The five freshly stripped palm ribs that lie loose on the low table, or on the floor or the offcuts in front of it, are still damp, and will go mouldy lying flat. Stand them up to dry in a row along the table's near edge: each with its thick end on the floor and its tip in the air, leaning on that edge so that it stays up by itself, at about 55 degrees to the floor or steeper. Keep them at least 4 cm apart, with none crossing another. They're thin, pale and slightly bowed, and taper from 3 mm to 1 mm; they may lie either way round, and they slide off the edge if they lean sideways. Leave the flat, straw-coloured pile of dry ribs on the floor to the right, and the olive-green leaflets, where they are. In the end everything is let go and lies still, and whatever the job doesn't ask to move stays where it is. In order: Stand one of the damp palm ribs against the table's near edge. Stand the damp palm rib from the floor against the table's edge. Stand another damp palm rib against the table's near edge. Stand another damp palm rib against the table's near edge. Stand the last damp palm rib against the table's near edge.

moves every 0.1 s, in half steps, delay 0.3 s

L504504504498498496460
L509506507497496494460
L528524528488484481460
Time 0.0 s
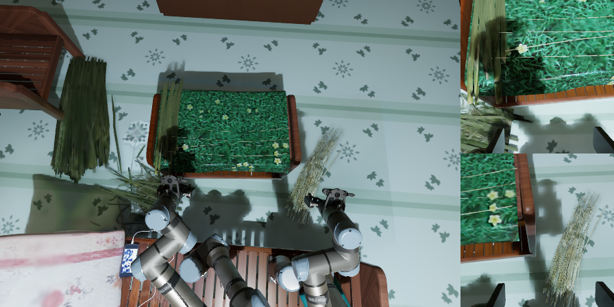C573 R593767279506586550599500489088 L441769291504588548600501491087

L550540546481472469490
L577562574470452458460
L600580594462438451470
L616594610454424454483
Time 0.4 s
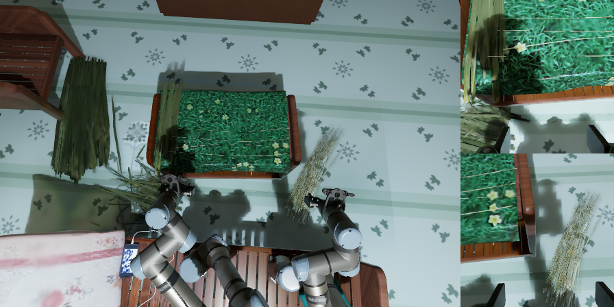C573 R593767279506586550599500489088 L443771293506589546600495495061

L625604620448414456483
L627610624442406459489
L625612628438402461500
L619614628434396461500
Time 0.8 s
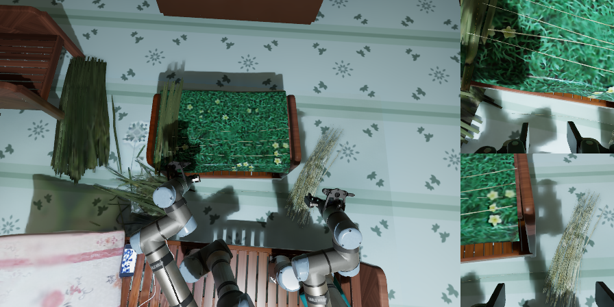C573 R593767279506586550599500489088 L453779303513593535596479519038

L613616629432392460500
L609616625433388464500
L605616623435386465500
L596610610441394473500
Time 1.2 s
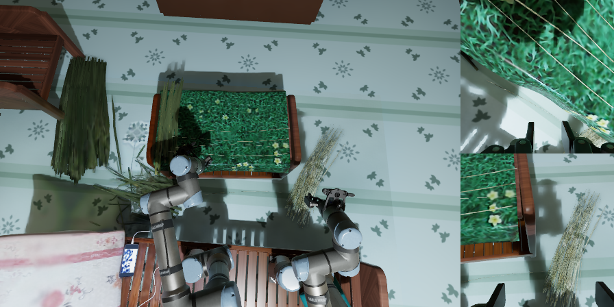C573 R593767279506586550599500489088 L467792318519596518575474561031

L587604601448404478500
L567592577461426485500
L549582556471446490500
L531560535482466496500
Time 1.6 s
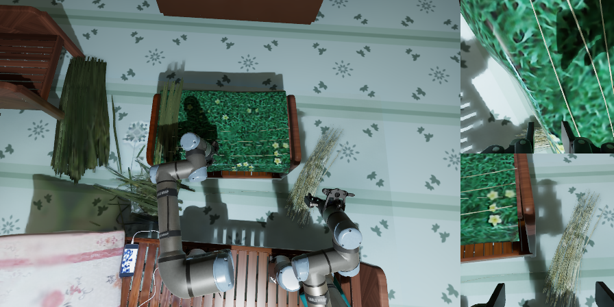C573 R593767279506586550599500489088 L481808334530595501530489595030

L520542520490482497500
L511526511496490498500
L506514505
L504508502
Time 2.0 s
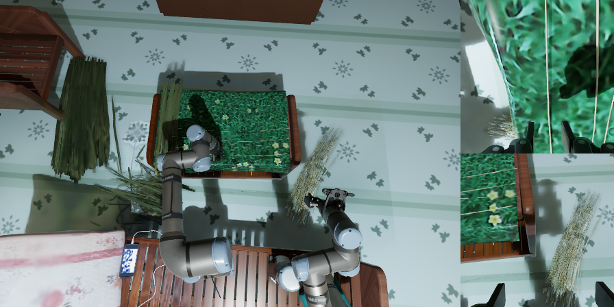C573 R593767279506586550599500489088 L486817340534594497509500600030

L502504500
hold
hold
hold
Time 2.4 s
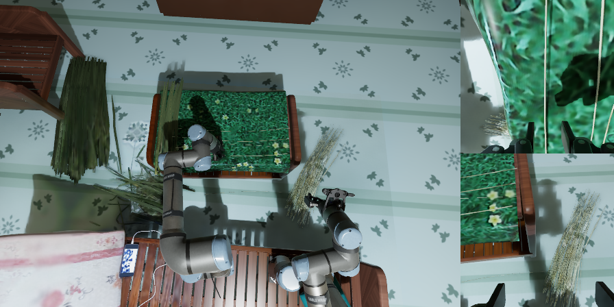C573 R593767279506586550599500489088 L487818341534594498507500600030

hold
L500508500
L500514500
L500528500500500500489
L500540500500500500489
L500544500500500500481
L500544500500500500481
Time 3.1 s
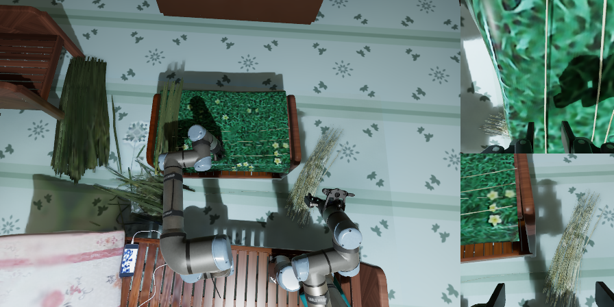C573 R593767279506586550599500489088 L487819341534594498507500600030

L500536500500500500487
L500528500500500500492
L498520500
L498516500
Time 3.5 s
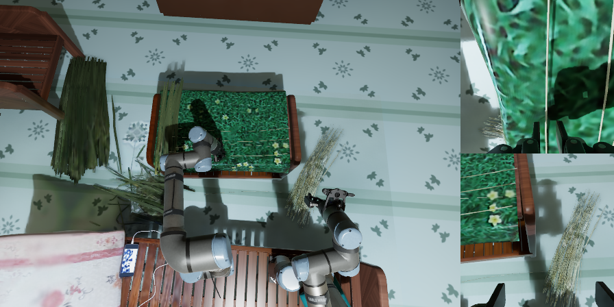C573 R593767279506586550599500489088 L487825341534594498507500600015

L498512500
L498508500
L498506500
L500504500
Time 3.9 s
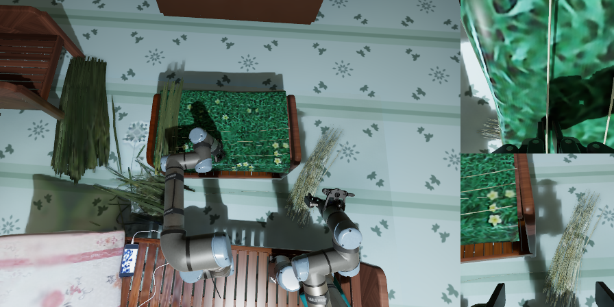C573 R593767279506586550599500489088 L487827341534594498507500600012

L500504500
hold
L498504498
L498504498
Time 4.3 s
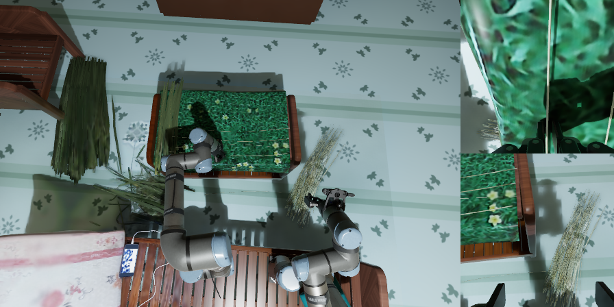C573 R593767279506586550599500489088 L487828341534594498507500600012

L498504498
L498504498
L498504498
L498504498
L498504498
L498504498
L498504498
L498504498
L498504498
L498502498
hold
L498502498498500500488
L498502498498500500488
L498502498498500500488
hold
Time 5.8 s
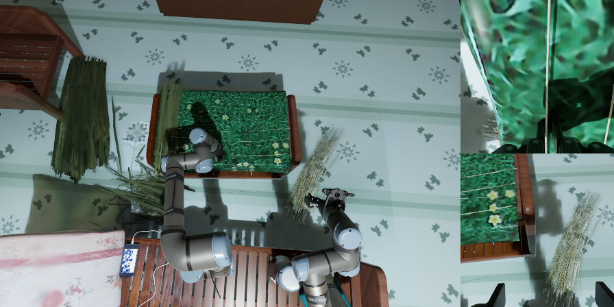C573 R593767279506586550599500489088 L487828341535594498507500600012

L498496498500500502495
L498490496
L498490496
L498490496
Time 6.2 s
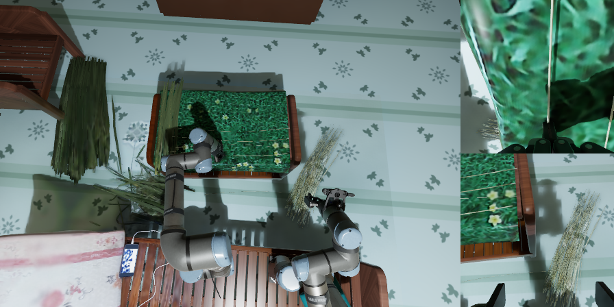C573 R593767279506586550599500489088 L487828341535594498506500600001

L500492498
L500494498
L500496500
hold
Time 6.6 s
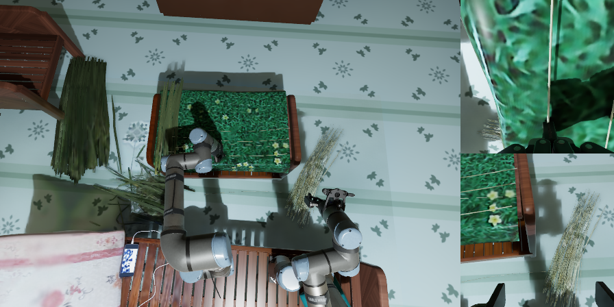C573 R593767279506586550599500489088 L487827340534594498506500600001

L500490500
L500482500
L500470502
L500458502
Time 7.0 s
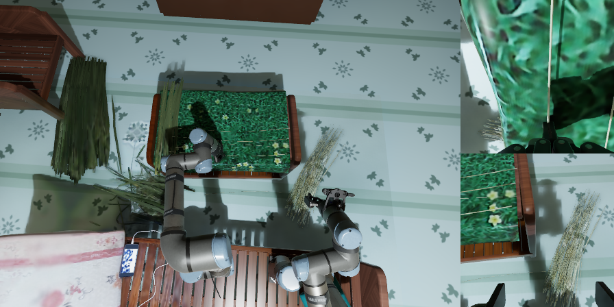C573 R593767279506586550599500489088 L487827340534594498506500600001

L500458502
L500460502
L498470502
L500482502
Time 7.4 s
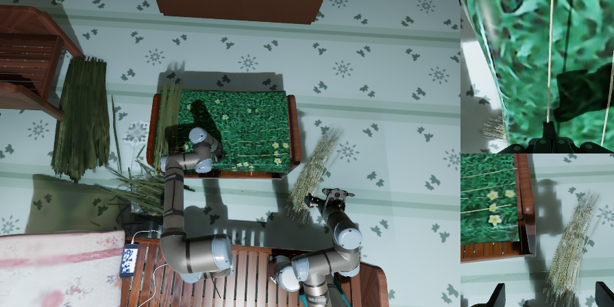C573 R593767279506586550599500489088 L487823340534594498506500600001

L500490502
L500496502
L500498500
hold
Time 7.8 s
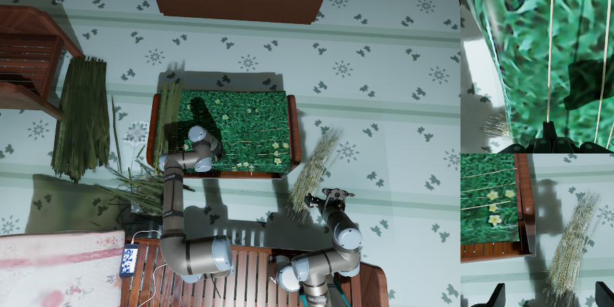C573 R593767279506586550599500489088 L487819340534594498506500600001

hold
L498494500
L498486498
L486474473510516503499
L473464446523532506499
L452476410538550525499
L438494381552562542499
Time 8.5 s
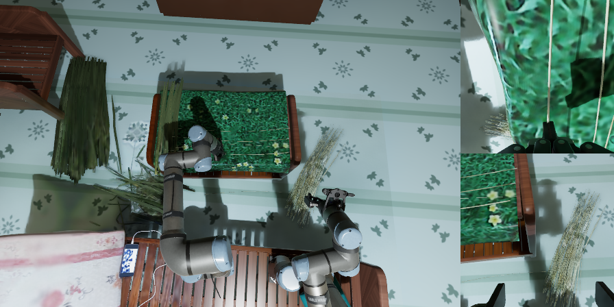C573 R593767279506586550599500489088 L487818340534594498507500600001

L423520374560562563499
L415542375565558579499
L412564391566550587499
L412578407564544589499
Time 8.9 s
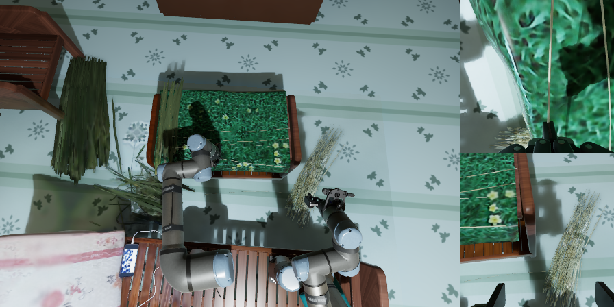C573 R593767279506586550599500489088 L481815329523597508528485595001

L417588425557542583499
L420594439553540580499
L427596448544538572499
L430596454538536569499
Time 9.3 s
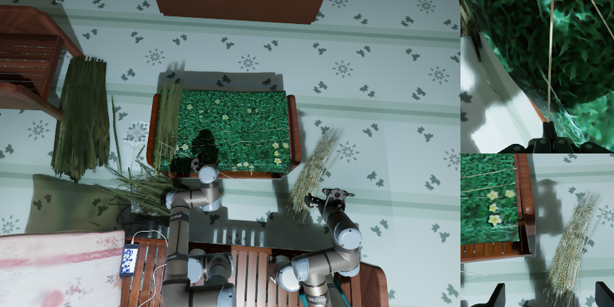C573 R593767279506586550599500489088 L472822318497595530552476582001

L434598457530534564499
L436598457523532558499
L440594459517532555499
L442592459511532553499
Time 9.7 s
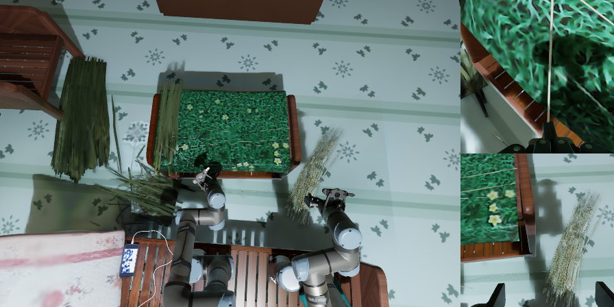C573 R593767279506586550599500489088 L462835312473581553573482565001

L447590466504534552499
L449588472498538552499
L458588484492538547499
L465590495490536543499
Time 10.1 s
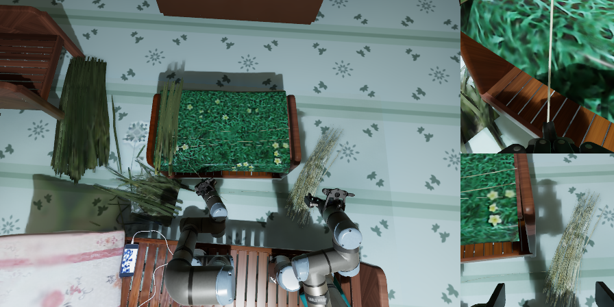C573 R593767279506586550599500489088 L455846308464569563584496554001

L474584502489530533499
L483578508490522525499
L489564507493514517499
L493550507495510510499
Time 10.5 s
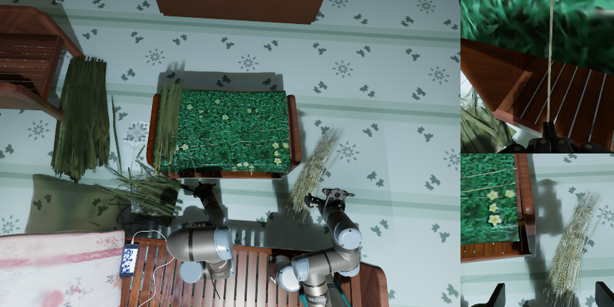C573 R593767279506586550599500489088 L450857307461563567591514540001

L497534506499506506499
L498522504
L498514502
L498508500
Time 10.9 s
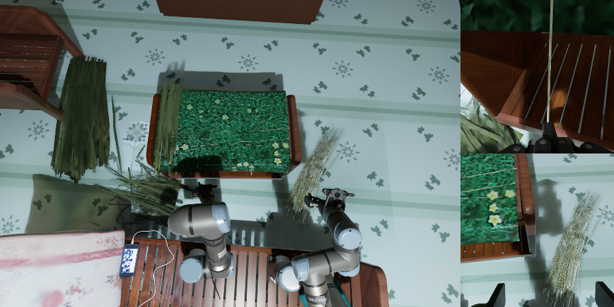C573 R593767279506586550599500489088 L449864308461563567592521534001

L498506500
hold
hold
hold
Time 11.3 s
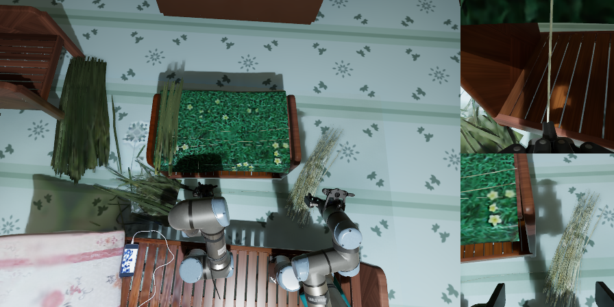C573 R593767279506586550599500489088 L448865308461562568592522533001

hold
hold
hold
L502498498500500500514
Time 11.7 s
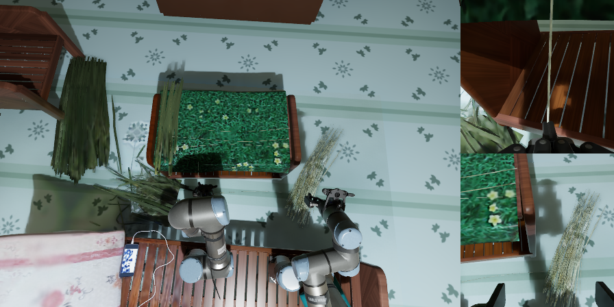C573 R593767279506586550599500489088 L448866308461562568592522533001

L502498498500500500507
L502498498500500500521
L502498498500500500521
L500496498500500500522
L500494498500500500520
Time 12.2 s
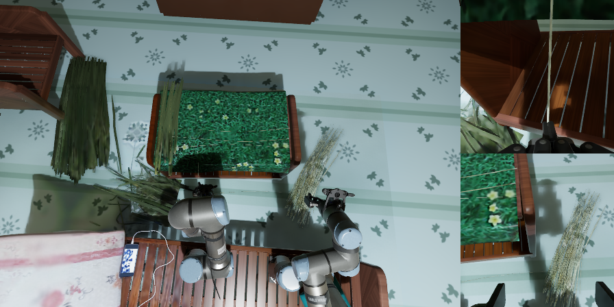C573 R593767279506586550599500489088 L448866308461562568592522533008

L499480494500500500515
L499466490500500500509
L506442479496502500500
L512424471492506503500
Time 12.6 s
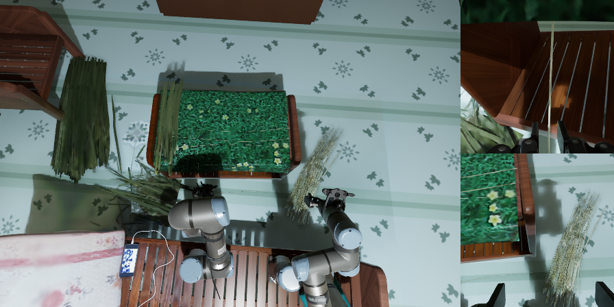C573 R593767279506586550599500489088 L448865308461562568592522533024

L549458468473524516500
L586500469456544530500
L618552474441562541500
L639588480432576550500
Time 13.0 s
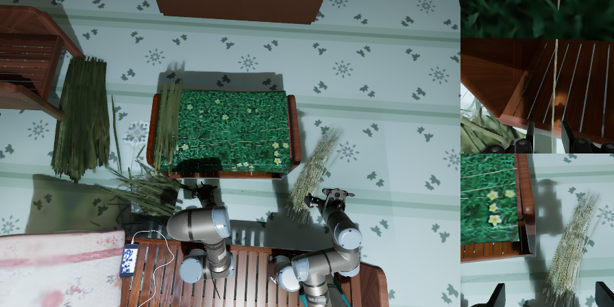C573 R593767279506586550599500489088 L449859306461563567592523532031

L651612483430584552500
L657628484430588554500
L659638486430592554500
L659642486432592552500
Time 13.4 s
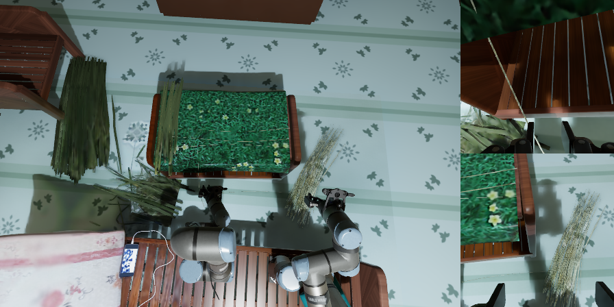C573 R593767279506586550599500489088 L464865302466573559590543498031

L660646488436590550500
L660646488438588548500
L662650492439582543500
L662650496441576537500
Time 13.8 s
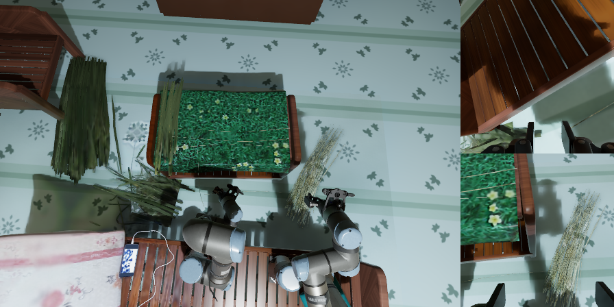C573 R593767279506586550599500489088 L483881301470582549570554453031

L663652500445568533500
L663652502446562529500
L665652504448558527500
L665654504450554524500
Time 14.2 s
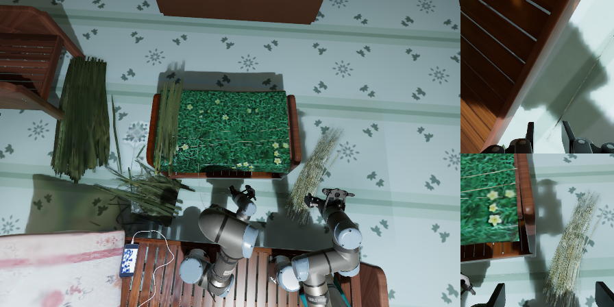C573 R593767279506586550599500489088 L502899300470588537539547421031

L661652508449546518500
L660650512451540514500
L642638518455530508500
L628628523458522502500
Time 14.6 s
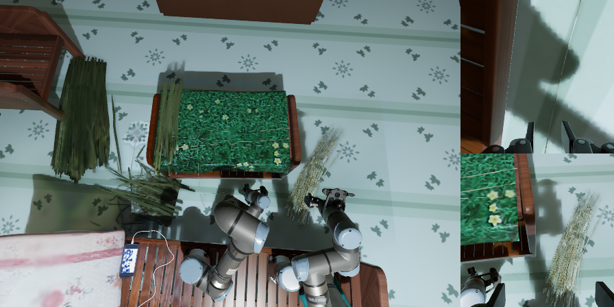C573 R593767279506586550599500489088 L522917301467591526514531406031

L598610522468514499500
L572594520476508498500
L543570514484504497500
L525548508490502499500
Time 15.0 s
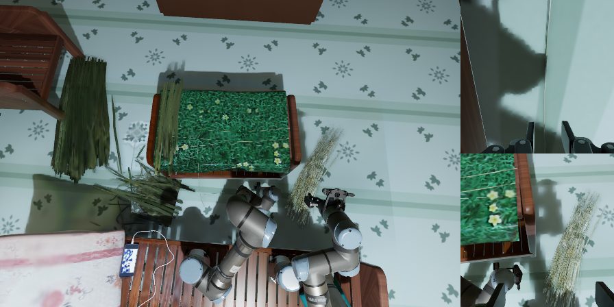C573 R593767279506586550599500489088 L539933303467594512502514401031

L512530505
L506518501
L502512502
L500508502
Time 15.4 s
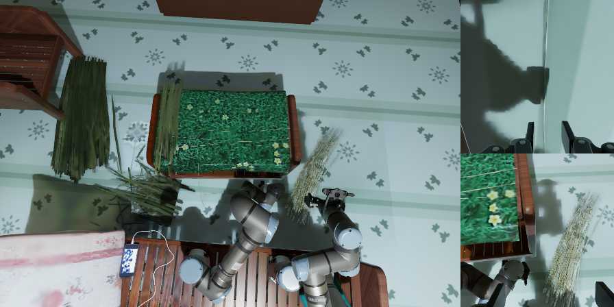C573 R593767279506586550599500489088 L544940305468594507500507400031

L500506500
L500506500
L500504500
hold
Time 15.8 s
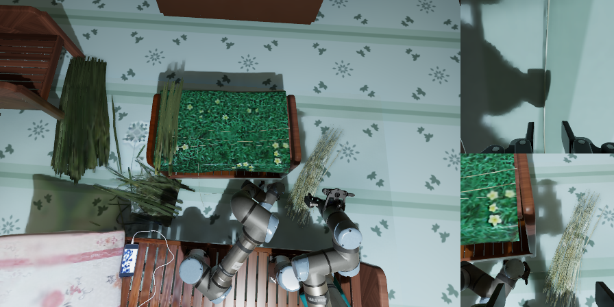C573 R593767279506586550599500489088 L545941305468594506500507400031

hold
hold
hold
hold
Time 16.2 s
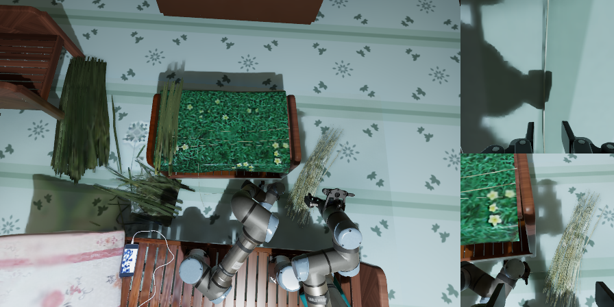C573 R593767279506586550599500489088 L545942305468595506500506400031

L506508503
L512520505
L512532505
L510544503
L508546501
L506544501
L504538502
L502530502
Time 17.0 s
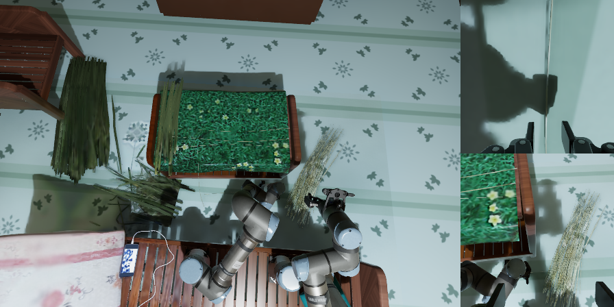C573 R593767279506586550599500489088 L546946306468595506500506400031

L502522500
L502516500
L502510500
L502506500
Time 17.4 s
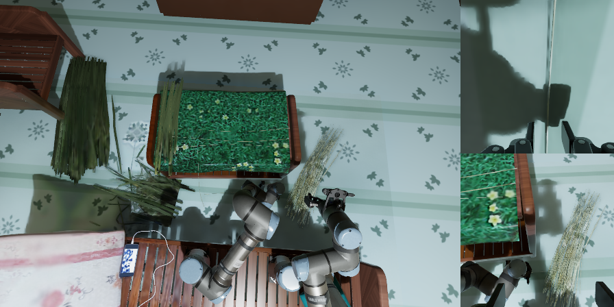C573 R593767279506586550599500489088 L546950306468595506500506400031

L502504500500500500469
L500502500500500500469
L500502500500500500469
hold
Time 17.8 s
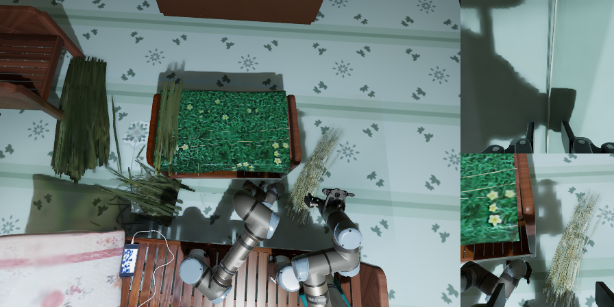C573 R593767279506586550599500489088 L546951306468595506500506400031

L500500498500500500480
L500500500500500500495
hold
hold
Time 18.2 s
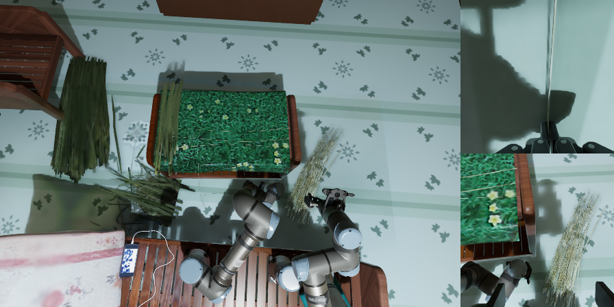C573 R593767279506586550599500489088 L546952306468595506500506400001

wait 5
L500492498
L500484498
L500470498
L500456498
L500454498
L500456498
L500466498
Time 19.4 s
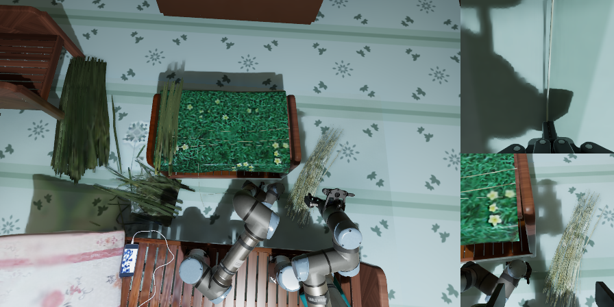C573 R593767279506586550599500489088 L546950306468594506500506400001

L500476498
L502486498
L502492500
L502494500
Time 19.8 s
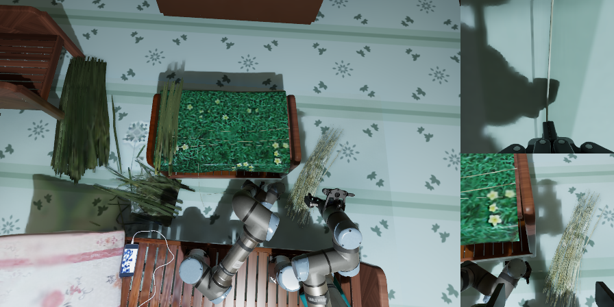C573 R593767279506586550599500489088 L546945305468594506500506400001

L502496500
hold
hold
hold
hold
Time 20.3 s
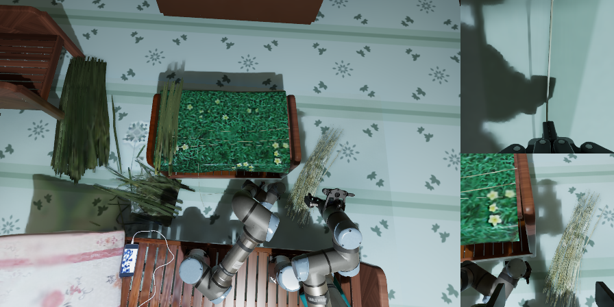C573 R593767279506586550599500489088 L546944305468595506500506400001

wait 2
L498494500
L498486498502500498498
L491454493507502493498
L485422487515504489498
L470382482526502478498
L458350480535500469498
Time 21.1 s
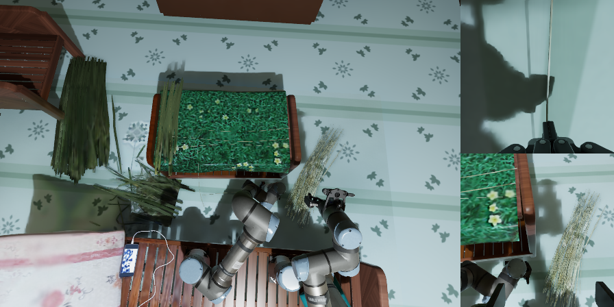C573 R593767279506586550599500489088 L546943305468595506500507400001

L444326485541494458498
L437310491544488450498
L430300498545484444499
L426296502545480442498
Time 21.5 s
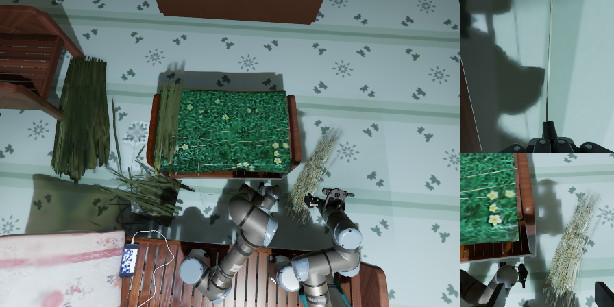C573 R593767279506586550599500489088 L543928303478596517501518402001

L422294505547476440498
L420294503547474440498
L416294503549468436498
L414296503548464434498
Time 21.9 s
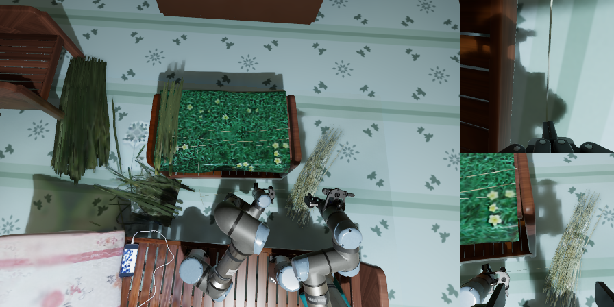C573 R593767279506586550599500489088 L534904303498594534514534407001

L408300502544456430498
L400302503542450428498
L382320502536438429498
L364334502530428431498
